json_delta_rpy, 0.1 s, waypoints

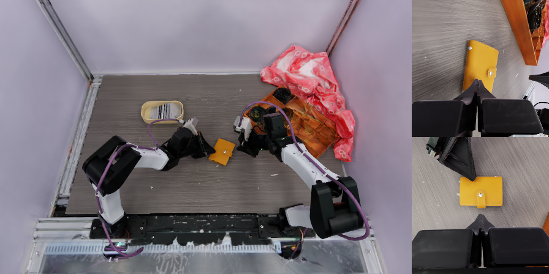R 278 -145 101, 32 74 -59, 91 -40 -1, 0. L 302 -43 38, 51 -69 -51, -18 -66 73, 0. Camera -158 -29 966, 49 1 -87, -1 -100 -2

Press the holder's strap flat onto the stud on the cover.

{"right": {"position": {"x": 0.0, "y": -0.3, "z": -0.5}, "rotation": {"roll": 0.0, "pitch": -0.5, "yaw": 0.0}}, "left": {"position": {"x": 6.7, "y": -8.0, "z": 26.1}, "rotation": {"roll": -4.0, "pitch": -3.4, "yaw": -0.6}}}
